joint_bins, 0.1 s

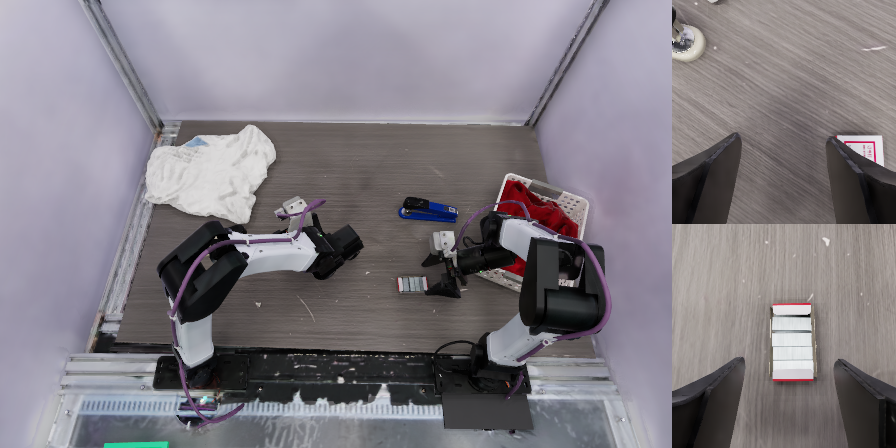R joints -7 91 43 -56 -59 -106, 211 -201 57, -3 87 -50, 100 3 -1, 68. L joints -54 107 62 -38 -60 -81, 301 114 56, 73 46 -51, 53 -85 -1, 61. Camera -166 -1 948, 50 2 -86, 1 -100 -1

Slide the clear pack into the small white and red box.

128 128 128 127 127 128 194 127 130 131 126 128 126 177
